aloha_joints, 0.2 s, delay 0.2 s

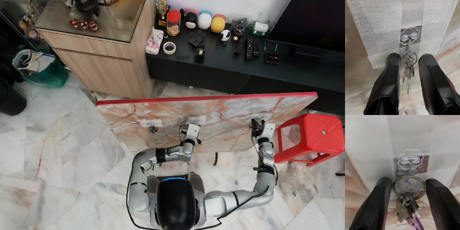R joints -20 -88 40 28 99 -6 16, 348 -420 477, 91 -10 -39, -12 -99 -2, 33. L joints -72 12 -66 -1 -94 21 72, 349 -109 472, 82 -31 -48, -36 -93 0, 17. Camera 53 17 1440, 35 -2 -94, -5 -100 0
[-1.265, 0.210, -1.152, -0.013, -1.640, 0.359, 1.256, 0.23, -0.347, -1.528, 0.703, 0.485, 1.731, -0.100, 0.284, 0.45]

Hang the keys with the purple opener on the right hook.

[-1.245, 0.200, -1.166, 0.009, -1.610, 0.348, 1.229, 0.02, -0.354, -1.492, 0.714, 0.519, 1.707, -0.114, 0.287, 0.31]
